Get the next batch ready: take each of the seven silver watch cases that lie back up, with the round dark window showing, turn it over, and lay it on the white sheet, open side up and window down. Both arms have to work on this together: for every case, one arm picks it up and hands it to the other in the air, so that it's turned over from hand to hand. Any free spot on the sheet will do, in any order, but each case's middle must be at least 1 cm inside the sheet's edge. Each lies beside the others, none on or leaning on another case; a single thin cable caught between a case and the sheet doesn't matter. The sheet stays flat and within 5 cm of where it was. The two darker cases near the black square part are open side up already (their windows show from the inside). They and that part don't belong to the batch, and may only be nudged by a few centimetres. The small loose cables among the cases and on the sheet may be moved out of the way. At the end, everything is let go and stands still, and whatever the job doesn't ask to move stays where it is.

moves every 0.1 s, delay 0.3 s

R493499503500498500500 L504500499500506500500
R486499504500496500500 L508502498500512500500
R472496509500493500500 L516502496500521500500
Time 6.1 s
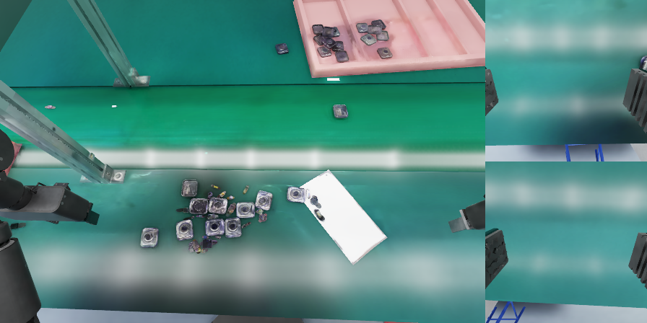C565 R614634274499600497600501499080e623613209 L401634281502600499600498497080e427610215

R461494514501490500500 L521503494500530500500e478512490
R451491518501488501493 L525504494500536501500e472514489
R448491518500487501493 L523505493500538502500
R445490519501486501492e476483522 L527505493500539501488
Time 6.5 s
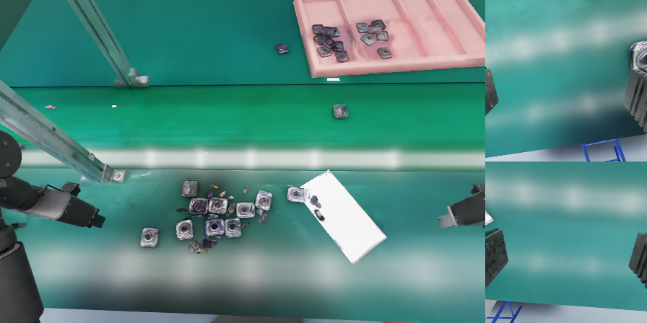C565 R606633278500600498600500505080e619611212 L407633281503600500596497473080e425611214

R445490520501486500493e475482522 L527505493500539501488
R446490520501487500492 L527507493500539501488e476506496
R444489519501487501494 L527508493500539501491e475504498
R445489519500486500500 L524512493500535502492
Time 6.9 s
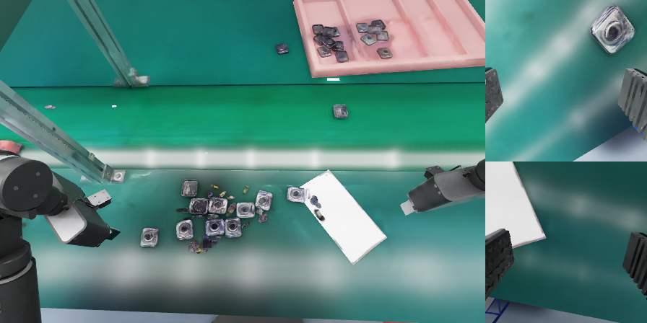C565 R586630286500600499597501523071e609605221 L419634279502600501565499424072e417615211

R446490519500487500500 L525515493500531502494
R450490517501488501500 L517518494500517501500
R453491515501488501500 L509521495499504501500
R466494510500492500500 L504518496
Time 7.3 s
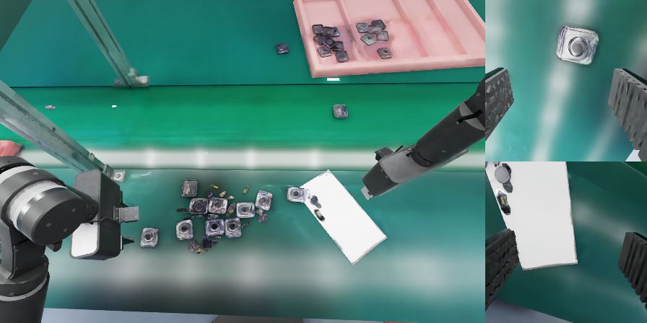C565 R564626295500600499591500540066e597596229 L432637276502600501516501401060e409616210

R477495506500495500500 L501513497
R489498503500497500500 L499507498
R496500500 L499504497
L499503498
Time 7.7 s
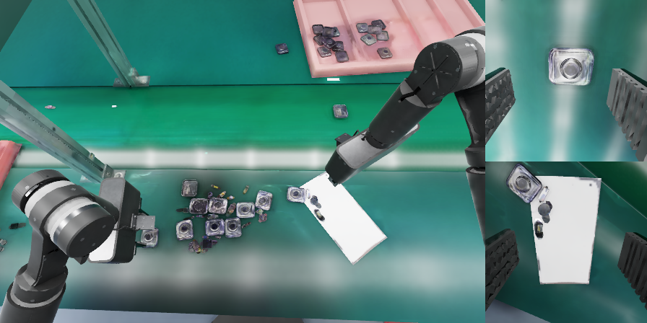C565 R548623302500600500585500552066e587588235 L436643275502600501506501400059e408618208

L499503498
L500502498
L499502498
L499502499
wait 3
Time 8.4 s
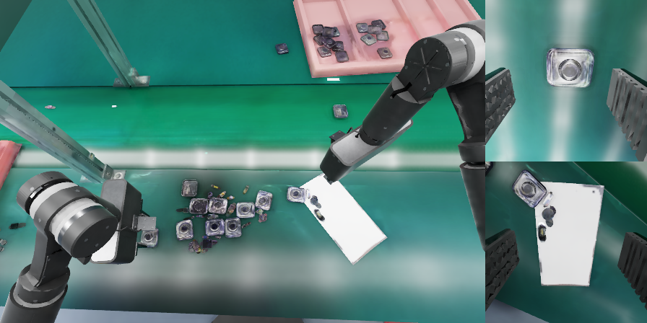C565 R546622302500600500584500554066e585586236 L436644275501600501506501400059e408618207

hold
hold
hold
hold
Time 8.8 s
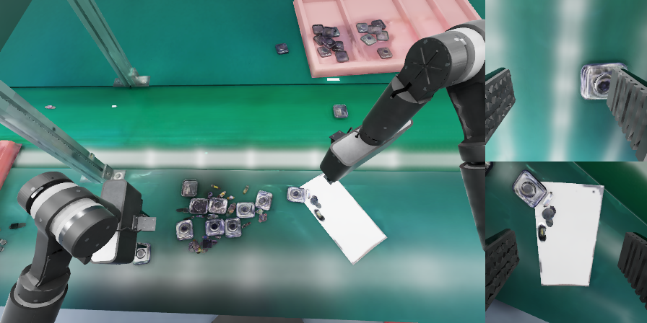C565 R546622302500600500584500554066e585586236 L436644275501600501506501400059e408618207

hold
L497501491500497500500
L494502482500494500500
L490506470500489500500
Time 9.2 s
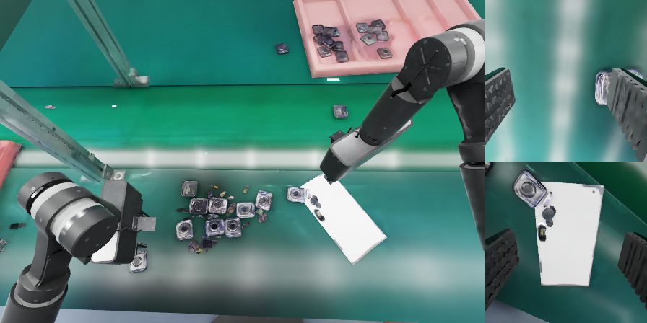C565 R546622302500600500584500554066e585586236 L436644275501600501506501400059e408619206

L488509462500486500500
L493511472499492499500
L503513481499496497500
L501510492e522501485
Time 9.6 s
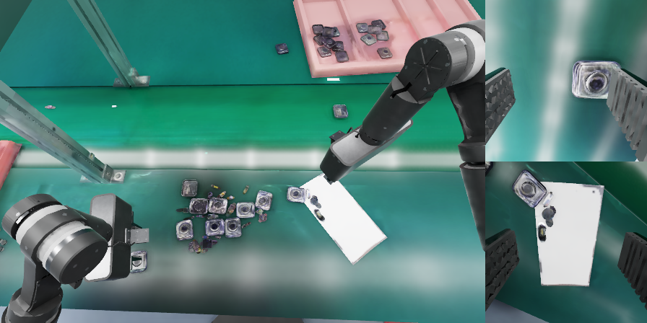C565 R546622302500600500584500554066e585586236 L431646267499600502518502402059e410621199

L506509494e494503494
L500504499e485503501
L498501500
hold
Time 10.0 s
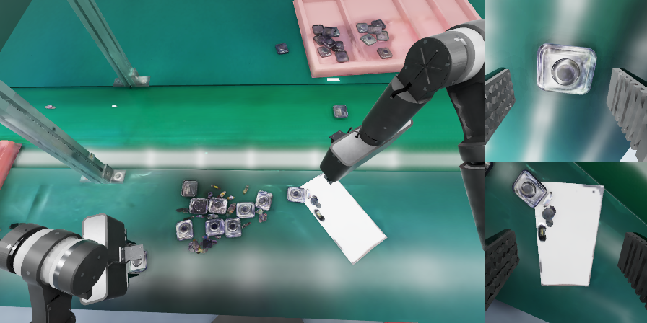C565 R546622302500600500584500554066e585586236 L430650260501600501524501403059e425624187

hold
L501505500500504500500
L503511499500509500500
L501514498499507501500
L500514499499504501500e478503498
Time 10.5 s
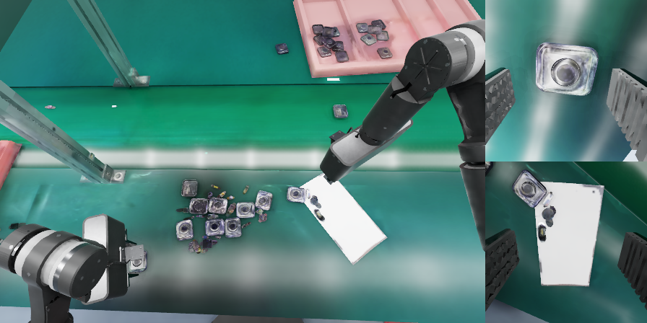C565 R546622302500600500584500554066e585586236 L430651260501600501522501402059e421625187

L500510500e478503499
L496507500
L499505499
L500503499
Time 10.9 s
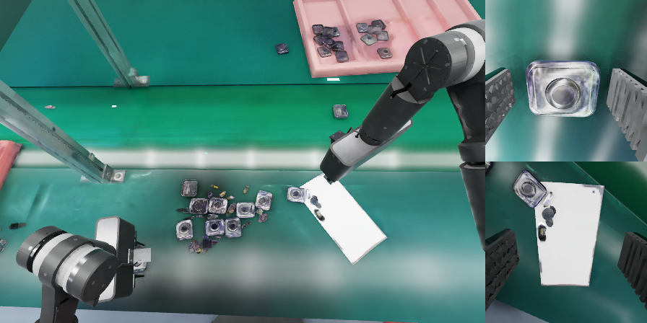C565 R546622302500600500584500554066e585586236 L431656260501600501515500401059e417625186

L500501500500500500473e492501500
L500500500500500500473e492500501
L498500500500500500485
L499500500500500500485
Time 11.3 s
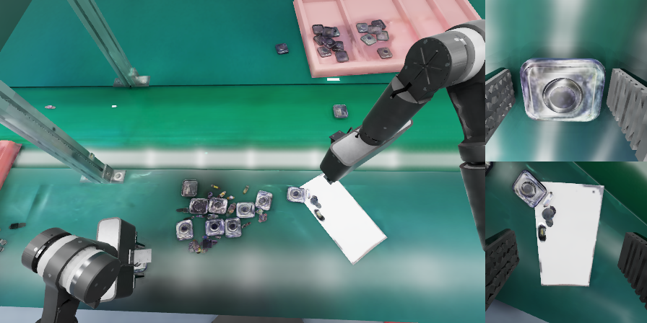C565 R546622302500600500584500554066e585586236 L431658260501600500514500401053e415626185

L500500500500500500485
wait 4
R498500497500503505500 L501493500
R496500495500506509500 L502485501
R494502490498511517500 L516477505501499496490
R491503486497516524500 L529471508501498492490
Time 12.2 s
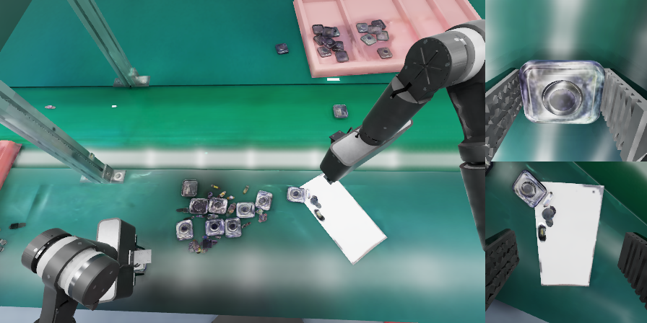C565 R546622302499600501585501553066e585587235 L431658259501600500514500401047e414626186

R491504484495518527500 L542471512500497483490e550488513
R490504482493518529500e499532468 L550474514500496474490e559484510
R489504482490517530500e497529468 L553477513499495471490
R490505482488516529500 L554478512498494471490e524489508
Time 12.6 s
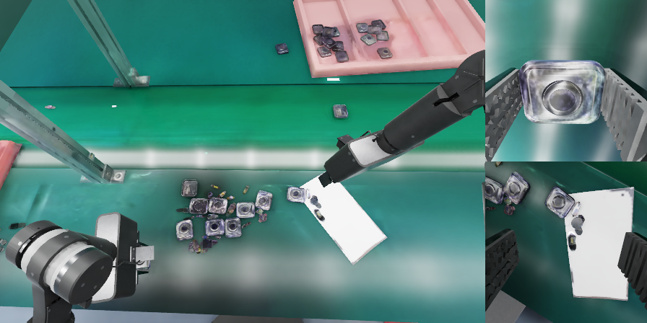C565 R542621298471596501589526537066e585596228 L438648261509600500516499401047e421624190

R489504483486515529500 L552479513498495471490e505496506
R488503483485514529500 L547482513497496472490
R487502483484512529494e488515471 L547484513496496473490
R487502483483511530494e492514472 L549483513496496472490e496502498
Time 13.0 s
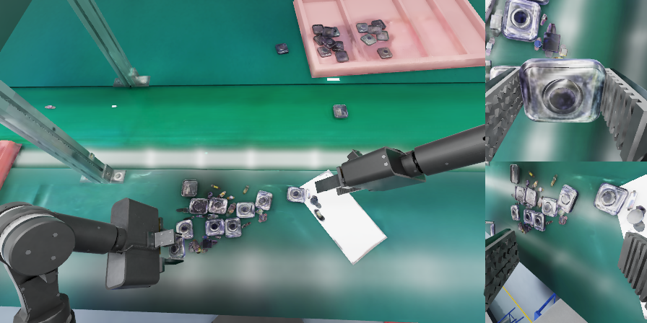C565 R537622291433574501574567510066e582607215 L461638266549587500520488403047e438618192

R489504483481508529495 L548484512496497472490e493504495
R487503483480506529500 L546487511495497473490
R484502485482504527500 L547487511495498473490
R482502485483502525500e495506482 L549486511495498472490e496502498
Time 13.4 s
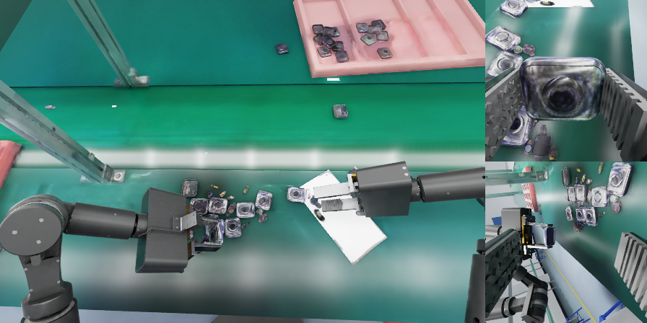C565 R531621285408538502537591482061e576612204 L483629272581558499517475405047e439618193

R482501489490501514500e503509483 L544489511495499475490e494502501
R484505491496500503500 L539493508495500478490
R488501495 L528493506496500484490
R491500498e509505494 L519494505497500490490e491501505
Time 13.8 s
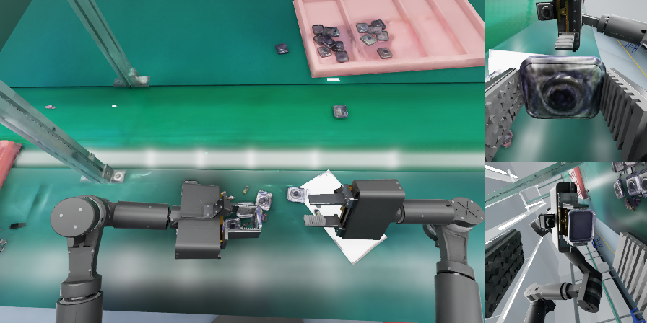C565 R524621280400502502501591459059e570614197 L503623277598520499507464407047e438618192

R496500500e512506496 L509497503499500495490e488503503
R500503498 L501503499
hold
hold
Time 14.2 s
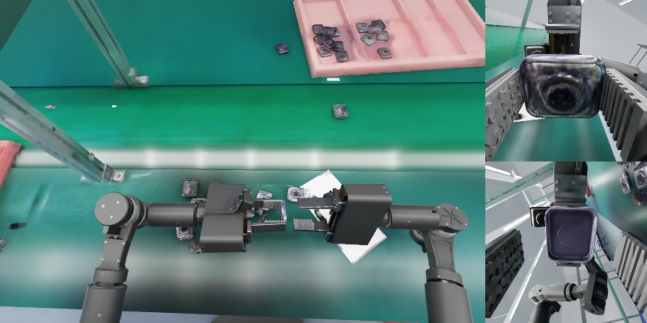C565 R519621278400500503499591458059e571615194 L514620279600499499499458409047e438618193

hold
R495500500501500500492
R489500500502500500492
R487500500
R486500500e511505497
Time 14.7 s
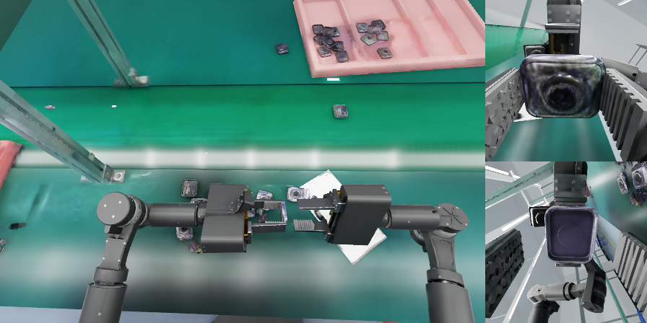C565 R519621278400500503499591458057e573616194 L514620279600499499498458409047e436618194

R489499500e516507496
R492503497
R496501499500499500473
R499500500500500500473
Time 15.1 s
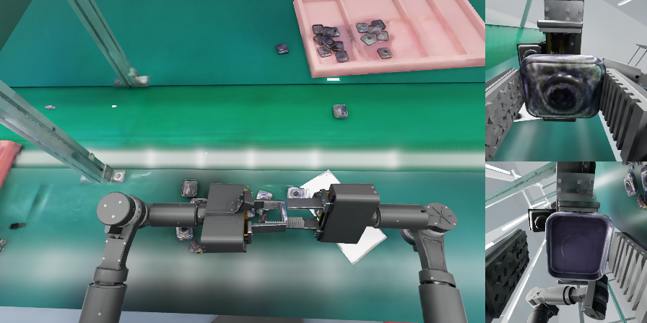C565 R514621279400500503499591459052e573617193 L514620279600499499498458409047e436618194

R500500500501500500485
R499500499500500500486
R500500500500500500486
hold
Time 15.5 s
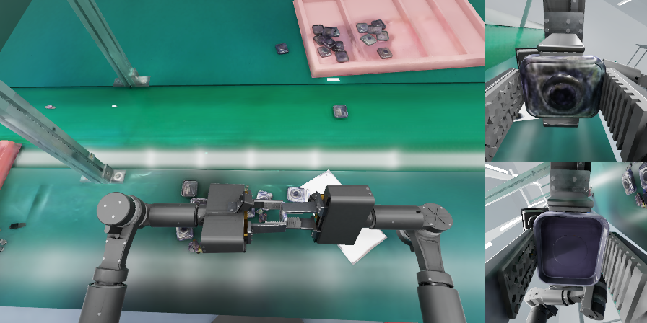C565 R513621278400500502499591459040e575617192 L514620279600499499498458409047e436618194

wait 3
L500500500500500500514
L500500500500500500512
L500500500500500501505
hold
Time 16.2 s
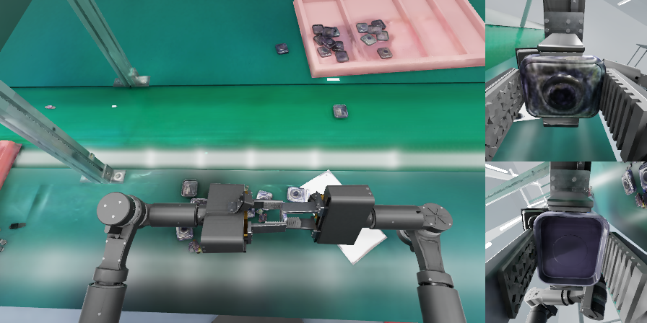C565 R513621278400500502499591459040e575617192 L514620279600499499498458409050e436618194

hold
hold
R508501502 L490501500
R516503504 L481502500
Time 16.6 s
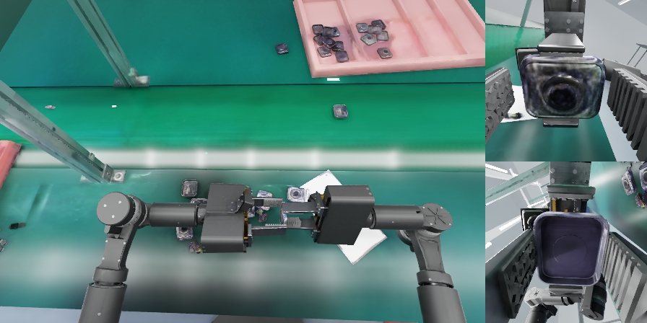C565 R513621278400500502499591459040e575617192 L514620279600499499498458409059e436618194

R521508511506500490490 L471508500490499511500e465510499
R523512517513499480490e536504515 L466512499481498521500e454511502
R523510519517497475490e541501520 L465514497481497526500
R521512517517495472490 L468512498480495527500
R519510517517494472490 L471509499480492527500e470499514
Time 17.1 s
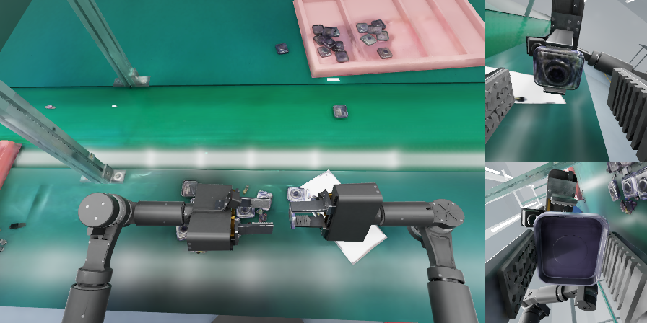C565 R520625282401513502512593466040e582618196 L504622279599514499507445417059e427620195

R518510517517492473490 L472509501481489527500e470497519
R518510518516490473490 L470512499482488527500
R518510519514489473490 L471510499483486527500
R517509519513487473490 L473509500485484527494
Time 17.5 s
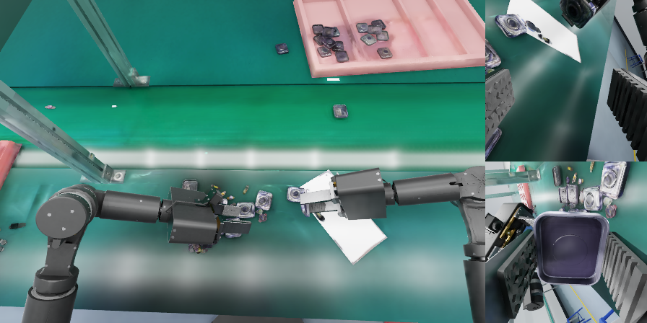C565 R527630287412548501547587488040e594616204 L492628278588548499537431438059e417621199

R516509519512486472490 L474508501486483526494e494490523
R516509519511485472490 L474509500488481526496e494490522
R515509518509485473490 L471511501490480527500
R515510519507484473490 L474511499492479527500
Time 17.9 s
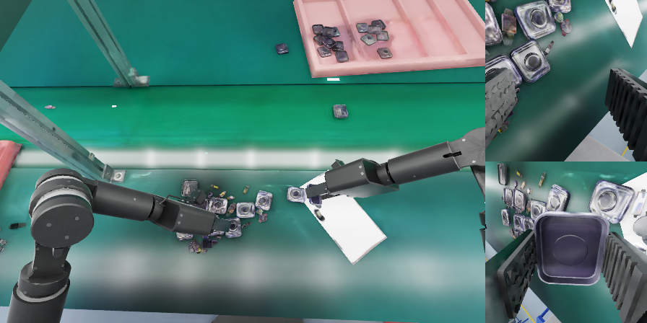C565 R534636294438579501578561514040e602608217 L480634278561579500575441469056e414618206

R514510518506482473490 L476511500494478527500
R513512519504484476490 L475516499497481523500e500495509
R514516521502486478490 L471520499499483521500e493498505
R509517515500492488490 L475521499499491512500
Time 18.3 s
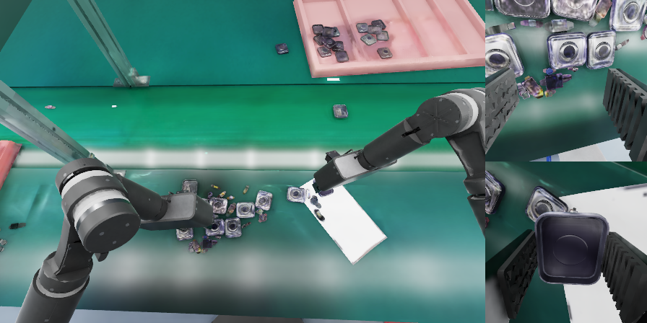C565 R543642302481598501589517543040e601594231 L465640278519598500598481510054e414614213

R503514509 L488518499
R503512504 L492514499
R501510501 L496510499
R500505500 L499505500e492500501
